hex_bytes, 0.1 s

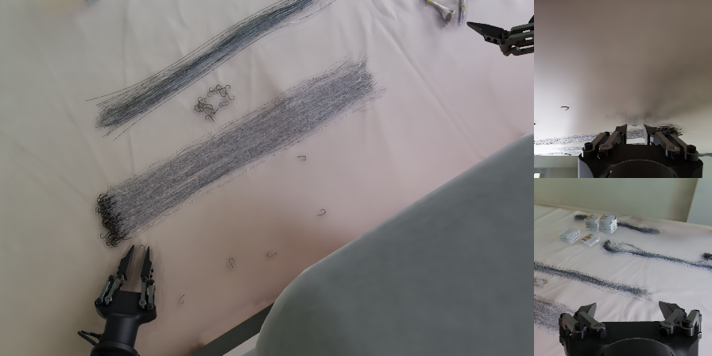R 307 865 401, -65 58 50, 60 -1 80, 89. L -205 1083 68, 9 49 87, -100 0 10, 25. Camera 1091, 0 98 17, 100 0 0

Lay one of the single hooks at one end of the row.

8008008008008008000007EF7F38008067FC806B5D
